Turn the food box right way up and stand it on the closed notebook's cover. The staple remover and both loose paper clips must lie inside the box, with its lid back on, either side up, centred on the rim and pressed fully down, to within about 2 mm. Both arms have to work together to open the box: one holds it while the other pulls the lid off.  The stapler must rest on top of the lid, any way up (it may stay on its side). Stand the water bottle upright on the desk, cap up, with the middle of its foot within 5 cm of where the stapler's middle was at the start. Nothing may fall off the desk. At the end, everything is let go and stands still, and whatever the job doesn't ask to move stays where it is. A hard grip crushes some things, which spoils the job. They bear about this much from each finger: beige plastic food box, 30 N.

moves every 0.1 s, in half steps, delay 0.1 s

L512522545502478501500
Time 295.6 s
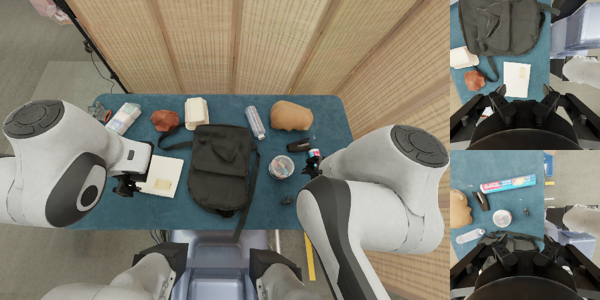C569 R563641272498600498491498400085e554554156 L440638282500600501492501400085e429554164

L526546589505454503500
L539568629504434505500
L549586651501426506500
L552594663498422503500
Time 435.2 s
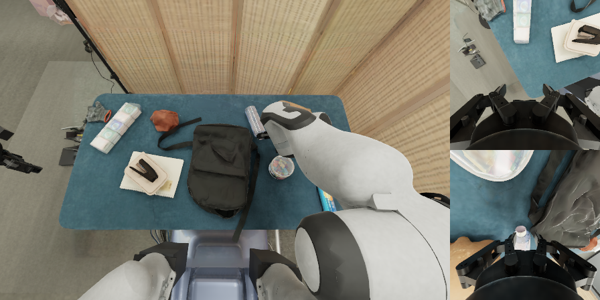C569 R548696341465589530408472474044e551564241 L338651293500600500590500457085e418548213

R501552527
R501536527
R502526526
R503516524
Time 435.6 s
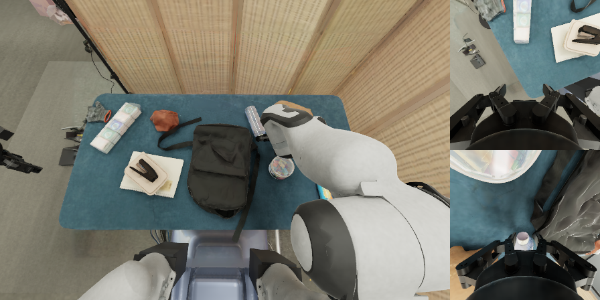C569 R548702341464589529408471474044e552567244 L338651293500600500590500457085e418548213

R503512524
R503512524
R504512522
R503512519
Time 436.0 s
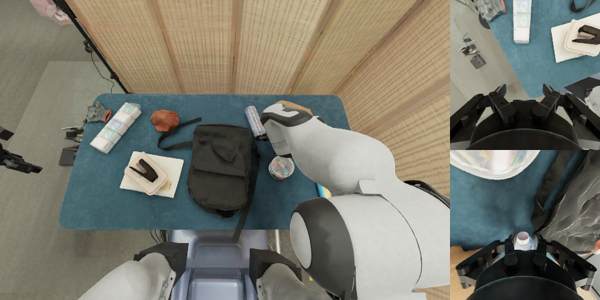C569 R548703342463588529408471474044e552568245 L338651293500600500590500457085e418548213

R504512512
R501508508
hold
hold
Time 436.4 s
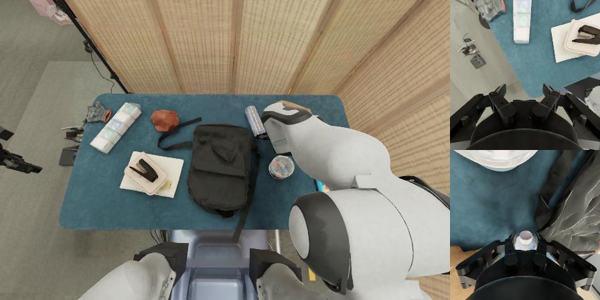C569 R548705345463588529408470474044e552570247 L338651293500600500590500457085e418548213

R498496499
R500494497
R501496496
R501496496
R501496496
R499496494
R499496494
R501496496
R499496494
R499496494
R499496494
R499498494
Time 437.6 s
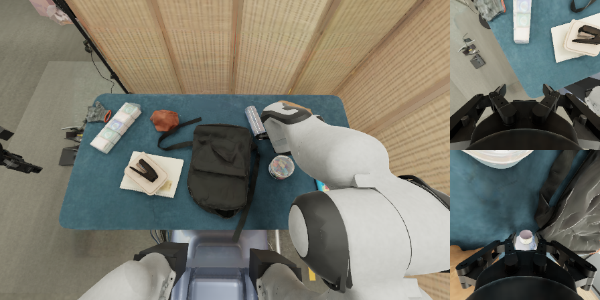C569 R548704345463588530408471474044e552570247 L338651293500600500590500457085e418548213

R499498494
hold
R500500497500500500460
R500500500500500500460
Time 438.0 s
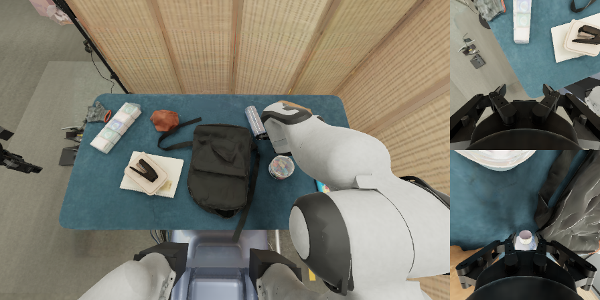C569 R548704344463588530408470474043e552569247 L338651293500600500590500457085e418548213

R500500500500500500460
R499500502500500500467
R499502502500498500471
R499502502500498500471
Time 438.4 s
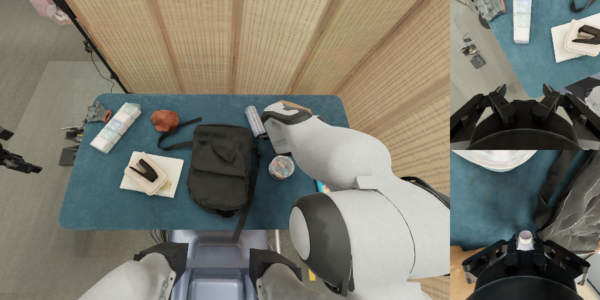C569 R548704344463588530408470474029e552569247 L338651293500600500590500457085e418548213

R499502502500500500471
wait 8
R501490498492500497490
R504478498486500495490
R505468496479500495490
R506458495475500494490
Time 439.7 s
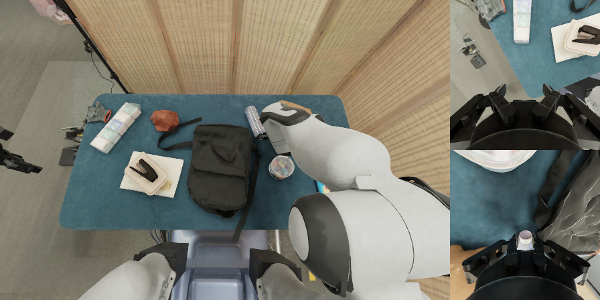C569 R548703344465589527408471474029e552569246 L338651293500600500590500457085e418548213

R509454494472500495490
R511452491470500494490
R513450492467500492490
R515448493465500490490
